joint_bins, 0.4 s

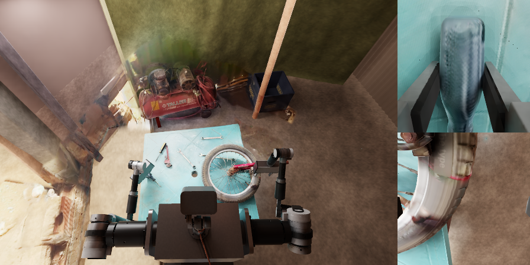R joints 121 -73 -85 -104 18 137 -1, 393 -418 126, -1 1 -100, 0 -100 -1, 82. L joints -92 -97 102 -116 1 109 -61, 441 339 17, 16 -14 -98, 75 -63 21, 25. Camera -130 6 1438, 55 -1 -84, -1 -100 0

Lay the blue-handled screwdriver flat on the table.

132 128 128 127 129 132 129 255 126 128 128 124 128 135 128 2
